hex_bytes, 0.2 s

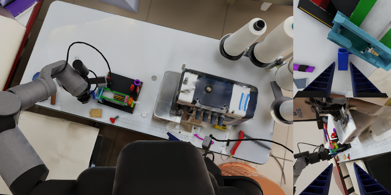R 94 1022 29, -57 41 72, 20 91 -36, 49. L -267 1122 226, 5 100 1, 23 0 -97, 36. Camera 1159, 0 98 18, 100 0 0

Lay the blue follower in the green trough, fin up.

80080080080080080084780B801815800800800A45
